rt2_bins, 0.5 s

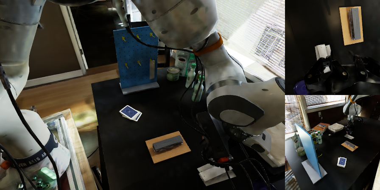R 508 -249 88, -12 25 -96, 36 91 20, 55. Camera 160 -400 626, 37 66 -65, 86 -51 -2

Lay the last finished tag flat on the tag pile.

0 136 171 138 157 150 102 95
